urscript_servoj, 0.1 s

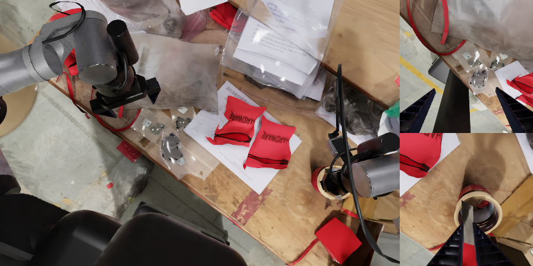R joints -55 -76 54 -101 -81 82 -92, 348 -336 110, 0 0 -100, 66 -75 0, 18. L joints -48 70 -35 -113 89 95 -6, 303 231 164, -10 -10 -99, 71 -70 0, 102. Camera 198 -7 984, 14 6 -99, 41 -91 0
servoj([-0.9591, -1.3193, 0.9375, -1.7689, -1.4151, 1.4358, -1.6095]) # right
rq_move(212) # right
servoj([-0.8449, 1.2251, -0.6131, -1.9705, 1.5564, 1.6654, -0.1079]) # left
rq_move(3) # left

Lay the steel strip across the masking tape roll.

servoj([-0.9618, -1.3068, 0.9367, -1.6970, -1.4218, 1.4294, -1.6507]) # right
rq_move(222) # right
rq_move(1) # left
